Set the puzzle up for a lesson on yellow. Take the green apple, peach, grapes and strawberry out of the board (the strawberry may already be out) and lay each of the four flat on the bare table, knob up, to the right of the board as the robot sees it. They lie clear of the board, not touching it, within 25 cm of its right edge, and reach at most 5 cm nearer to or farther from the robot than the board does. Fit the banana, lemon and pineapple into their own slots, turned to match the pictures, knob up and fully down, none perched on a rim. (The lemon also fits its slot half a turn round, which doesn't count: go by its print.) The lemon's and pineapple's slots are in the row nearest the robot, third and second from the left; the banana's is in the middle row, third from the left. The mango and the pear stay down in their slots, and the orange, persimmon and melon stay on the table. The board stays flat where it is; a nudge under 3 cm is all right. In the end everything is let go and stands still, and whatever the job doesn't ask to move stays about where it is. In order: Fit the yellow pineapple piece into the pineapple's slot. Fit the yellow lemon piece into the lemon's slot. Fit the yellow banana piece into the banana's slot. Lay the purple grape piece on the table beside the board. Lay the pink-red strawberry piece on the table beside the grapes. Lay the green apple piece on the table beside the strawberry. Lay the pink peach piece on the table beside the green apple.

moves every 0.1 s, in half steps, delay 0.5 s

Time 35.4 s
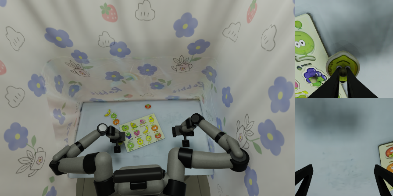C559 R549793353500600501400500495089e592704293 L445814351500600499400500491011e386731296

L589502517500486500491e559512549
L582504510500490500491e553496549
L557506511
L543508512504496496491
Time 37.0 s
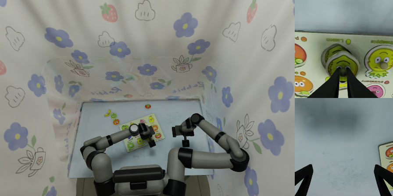C559 R549793353500600501400500495089e592704293 L491819358501600499408500461011e411749316

L502500500
L504502500500502500491
L506506498
L506510496e507484512
L506510494e507480514
L502508496
hold
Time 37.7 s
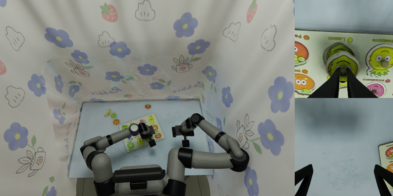C559 R549793353500600501400500495089e592704293 L492819359501600500408501460011e411748317

hold
hold
hold
L500504498
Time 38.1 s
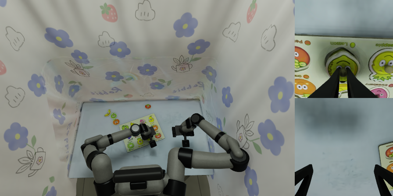C559 R549793353500600501400500495089e592704293 L493820358501600499408501461011e412746318

L502504496
L502506494
L504506494
L502506496e506486508
L502508498e503484510
L498504500
L498502502
L500504500
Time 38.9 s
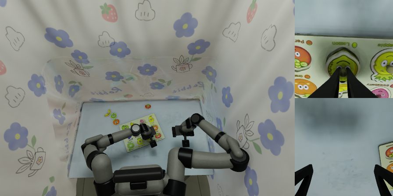C559 R549793353500600501400500495089e592704293 L493820358501600500408501461011e413746319

L498508500
L500506498
L500502496
hold
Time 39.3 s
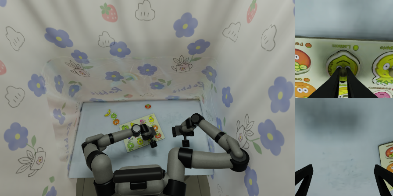C559 R549793353500600501400500495089e592704293 L494822358501600500408501461011e414745320

hold
hold
L500502498500502500518
L500500500500502500518
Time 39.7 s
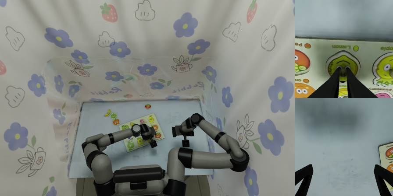C559 R549793353500600501400500495089e592704293 L494822358501600500408501461011e414745320

L500500498500500500515
hold
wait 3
L498488502
L498474504
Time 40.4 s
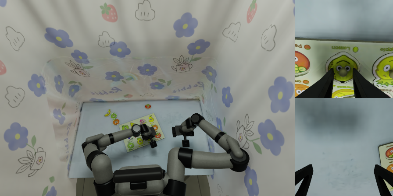C559 R549793353500600501400500495089e592704293 L494822358501600500408501461027e414745320

L485456513500496500500
L465446526502490502500
L429456554504480502500
L404474567504474500500e455454487
L381490580504464500500e453460479
L375496583506460500500
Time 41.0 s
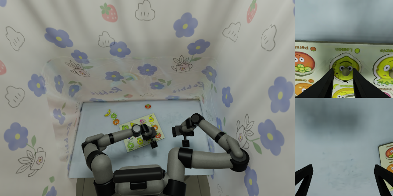C559 R549793353500600501400500495089e592704293 L495820357503600499408502462027e413743320

L377498585506456500500
L377502579506454500500
L382502578506452498500
L382502576506452498500
